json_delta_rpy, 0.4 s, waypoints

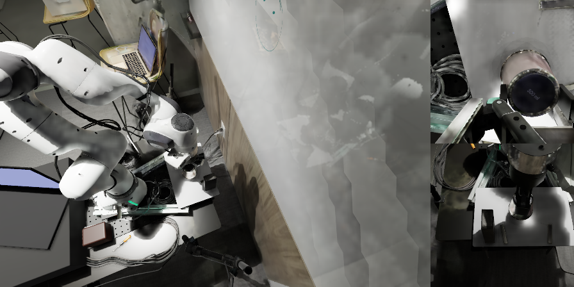R 290 -12 147, -6 0 -100, 99 -15 -5, 58. Camera 277 -404 1019, 17 47 -87, 94 -33 0

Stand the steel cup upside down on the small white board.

{"arm": {"position": {"x": 5.7, "y": 9.6, "z": -15.1}, "rotation": {"roll": 0.0, "pitch": -1.0, "yaw": -1.6}, "grip": 0.21}}
